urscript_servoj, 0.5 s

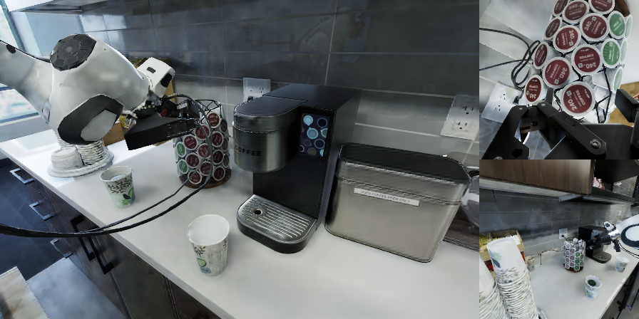R joints 53 -31 -60 -150 -2 181 -53, 583 -34 244, 75 26 -61, -50 82 -27, 78. Camera 172 -549 463, 70 54 -47, 60 -80 -3
servoj([0.9188, -0.5418, -1.0426, -2.6109, -0.0377, 3.1594, -0.9218])
rq_move(27)

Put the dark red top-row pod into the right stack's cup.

servoj([1.0175, -0.4951, -1.1134, -2.5749, -0.0098, 3.2078, -0.9071])
rq_move(26)
